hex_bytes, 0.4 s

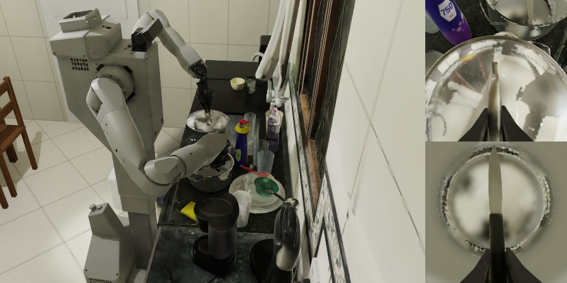R 11 1162 1485, -14 93 34, 91 -2 42, 16. L -25 1052 1823, 19 81 -55, -94 0 -33, 13. Camera 1281, 0 56 83, 100 0 0

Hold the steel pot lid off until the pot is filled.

7D67D08E07FA7CD800FFC7FA7F88048027EC7F8FFF
